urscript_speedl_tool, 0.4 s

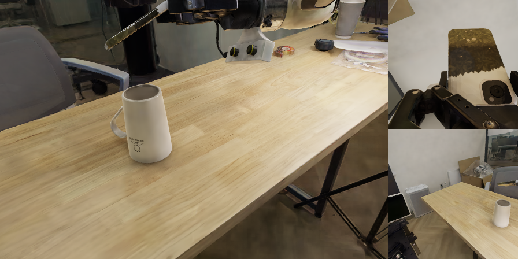R -56 85 476, -93 -6 -37, 37 -34 -87, 76. Camera 332, -3 56 83, 100 5 0

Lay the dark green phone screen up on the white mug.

speedl(in_tool([0.078, -0.012, 0.025, -0.26, 0.10, -0.36]), a=5)
rq_move(149)
